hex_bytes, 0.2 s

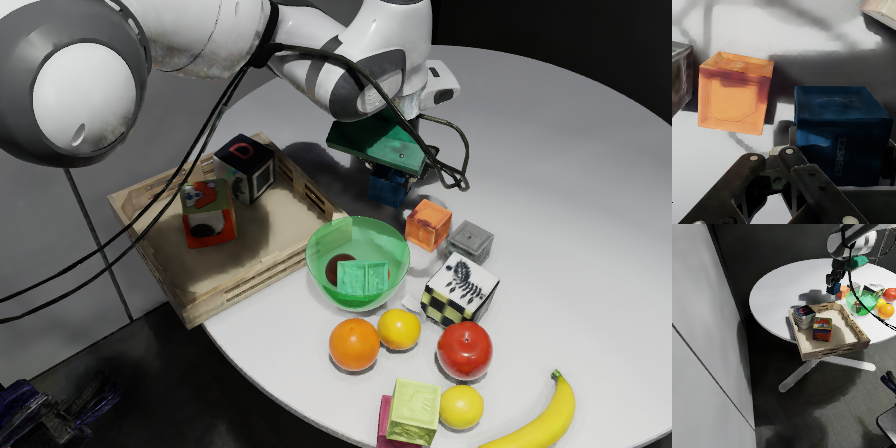R 91 660 727, 6 99 14, -90 -1 45, 51. Camera 746, 0 73 69, 100 0 0

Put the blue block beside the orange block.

82A7F891E82A8078E6DDE
